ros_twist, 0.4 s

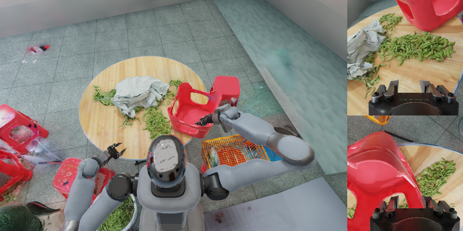R 438 -183 290, 38 45 -81, -68 73 8, 45. L 313 318 182, 69 -38 -62, -68 -63 -38, 43. Camera -191 -28 1330, 55 1 -84, 0 -100 -1

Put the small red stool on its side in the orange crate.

right_twist: {linear: {x: 0.026, y: 0.051, z: -0.074}, angular: {x: -0.44, y: -0.19, z: 0.92}}
right_gripper: {position: 0.045}
left_twist: {linear: {x: 0.000, y: 0.000, z: 0.000}, angular: {x: 0.00, y: 0.00, z: 0.00}}
left_gripper: {position: 0.045}
